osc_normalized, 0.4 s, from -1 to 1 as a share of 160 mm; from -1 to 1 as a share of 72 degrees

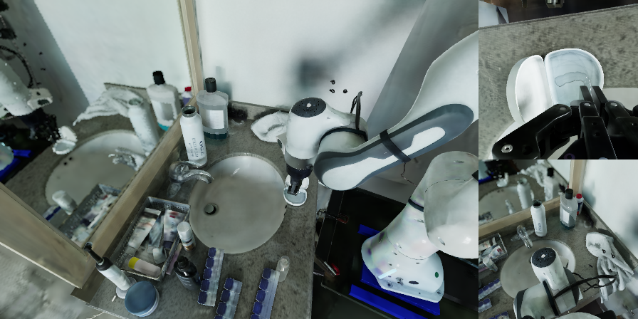R 325 -37 67, -7 -11 -99, -4 99 -11, 7. Camera 293 451 700, 30 -61 -73, -90 -44 0

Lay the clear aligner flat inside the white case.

[-0.003, -0.002, -0.001, 0.000, 0.000, 0.000, 0.99]
